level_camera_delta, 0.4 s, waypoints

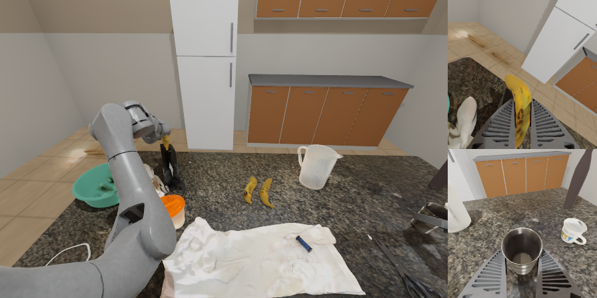R 663 498 363, 19 62 76, 96 4 -28, 65. L -269 388 714, -9 58 81, 83 -40 39, 30. Base. Camera 612, 0 54 84, 100 0 0

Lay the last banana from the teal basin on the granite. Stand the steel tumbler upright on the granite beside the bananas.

R381488566503491500487 L634515495510536517497 B500500500
